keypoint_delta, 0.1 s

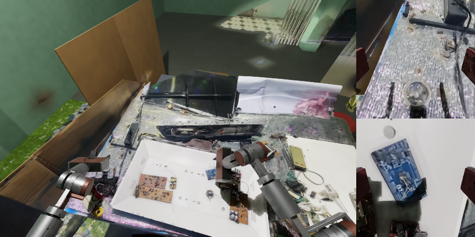R 201 835 441, -13 93 35, 12 -34 93, 84. L -420 808 489, -1 68 74, 100 1 0, 84. Base. Camera 922, 0 72 70, 100 0 0

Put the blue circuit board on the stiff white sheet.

R479503484529502484485509487 L500500500500500500500500500 B500500500
